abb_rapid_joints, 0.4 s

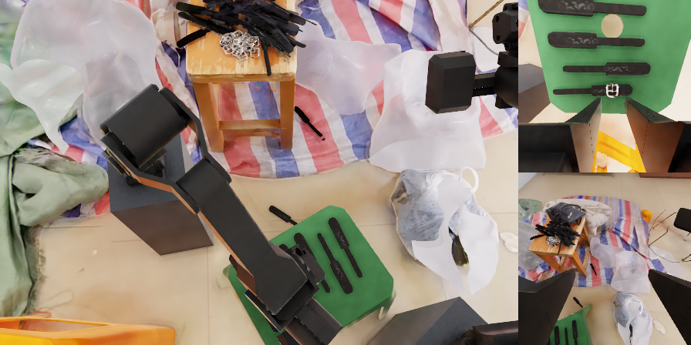R joints -35 70 74 -45 -1 -1, 277 -91 282, 59 48 -65, 63 -78 0, 86. L joints -55 117 61 -34 0 -77, -71 -6 -63, 1 0 -100, -43 -90 0, 27. Camera -145 -42 742, 31 21 -93, 53 -85 -2
T_ROB_R: MoveAbsJ [-35.2,70.1,74.5,-44.7,-0.6,-0.7], vmax, fine, tool0;
T_ROB_R: g_MoveTo 86.0;
T_ROB_L: MoveAbsJ [-55.2,116.9,60.6,-33.9,-0.4,-77.3], vmax, fine, tool0;
T_ROB_L: g_MoveTo 27.1;

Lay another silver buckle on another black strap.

T_ROB_L: MoveAbsJ [-49.3,116.0,61.4,-35.4,-0.5,-71.6], vmax, fine, tool0;
T_ROB_L: g_MoveTo 27.0;
